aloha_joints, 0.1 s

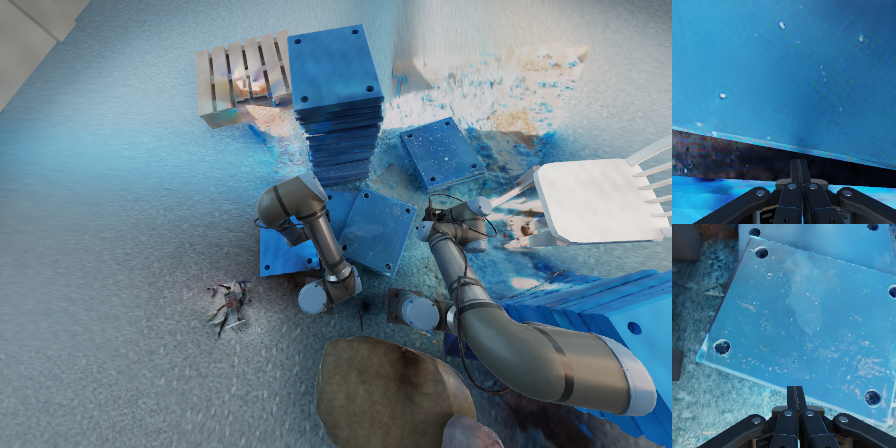R joints -90 -88 -132 -52 111 -93, 377 -251 386, -2 37 -93, 100 4 0, 1. L joints -59 -139 -132 3 91 105, 426 311 86, 1 0 -100, -96 -28 -1, 0. Camera 75 74 1317, 29 9 -95, 12 -99 -6
[-1.032, -2.432, -2.303, 0.045, 1.580, 1.826, 0.00, -1.576, -1.533, -2.302, -0.913, 1.929, -1.630, 0.01]

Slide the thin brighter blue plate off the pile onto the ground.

[-1.016, -2.441, -2.304, 0.058, 1.585, 1.826, 0.00, -1.576, -1.533, -2.302, -0.913, 1.929, -1.630, 0.00]
